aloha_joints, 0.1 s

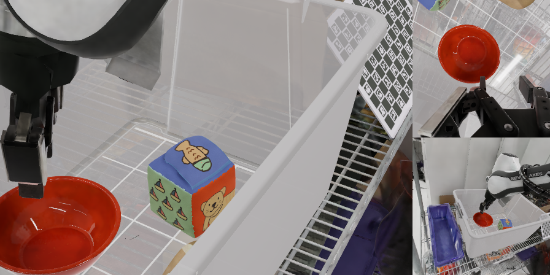R joints -1 46 11 -77 -10 132 -22, 776 87 194, 16 2 -99, -55 83 -7, 52. Camera 395 404 576, 42 -68 -59, -85 -52 0
[-0.026, 0.800, 0.185, -1.351, -0.175, 2.309, -0.385, 0.59]

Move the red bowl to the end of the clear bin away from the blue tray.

[-0.025, 0.934, 0.196, -1.200, -0.188, 2.278, -0.474, 0.60]
